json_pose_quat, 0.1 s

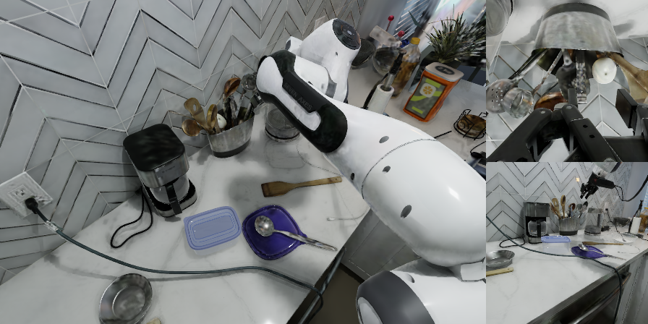R 743 -240 311, 63 4 -78, -8 100 -1, 44. Camera 245 192 782, 53 -39 -75, -60 -80 0
{"arm": {"position": [0.743, -0.240, 0.311], "rotation": [0.334, -0.038, 0.942, 0.008], "gripper": 0.044}}

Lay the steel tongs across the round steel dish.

{"arm": {"position": [0.758, -0.246, 0.306], "rotation": [0.341, -0.021, 0.940, 0.006]}}
